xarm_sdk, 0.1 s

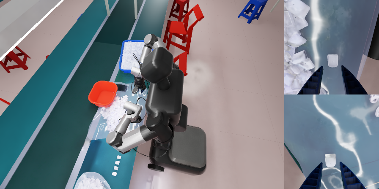R 215 -273 35, 0 0 -100, 95 -31 0, 32. L 192 57 30, 0 0 -100, -99 -10 0, 35. Camera 31 498 1203, 11 -53 -84, -98 -20 0
right.set_servo_cartesian([214.6, -272.9, 34.6, 179.9, -0.3, 72.0])
right.set_gripper_position(268)
left.set_servo_cartesian([192.0, 56.9, 30.0, -179.8, -0.1, -84.3])
left.set_gripper_position(290)

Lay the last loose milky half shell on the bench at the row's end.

right.set_servo_cartesian([213.3, -277.4, 33.8, 180.0, -0.3, 71.0])
right.set_gripper_position(271)
left.set_servo_cartesian([191.5, 55.5, 29.2, -179.6, 0.1, -84.4])
left.set_gripper_position(291)
